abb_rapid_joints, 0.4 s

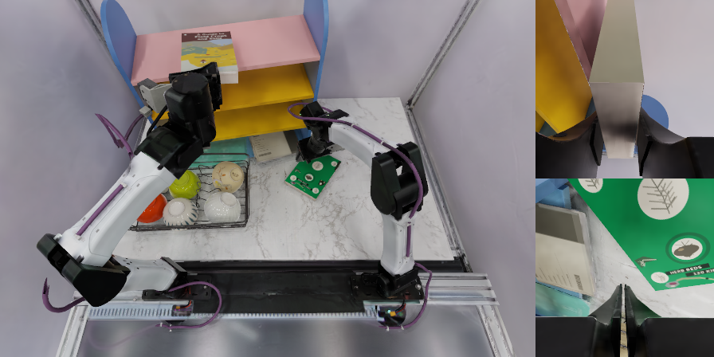R joints 25 121 98 -52 3 96, 415 -76 81, 26 9 -96, -91 -32 -27, 3. L joints -34 78 86 -15 -46 -88, 400 157 453, 97 21 -10, 12 -10 99, 29. Camera -109 14 859, 50 3 -87, 0 -100 -3
T_ROB_R: MoveAbsJ [24.5,120.6,97.5,-51.7,2.7,96.1], vmax, fine, tool0;
T_ROB_R: g_MoveTo 2.6;
T_ROB_L: MoveAbsJ [-34.4,77.6,85.5,-14.6,-46.5,-87.6], vmax, fine, tool0;
T_ROB_L: g_MoveTo 29.1;

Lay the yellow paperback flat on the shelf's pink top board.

T_ROB_R: MoveAbsJ [26.7,129.9,107.5,-54.1,-0.4,107.3], vmax, fine, tool0;
T_ROB_R: g_MoveTo 2.0;
T_ROB_L: MoveAbsJ [-28.1,81.1,83.9,-3.5,-36.5,-89.3], vmax, fine, tool0;
T_ROB_L: g_MoveTo 14.0;
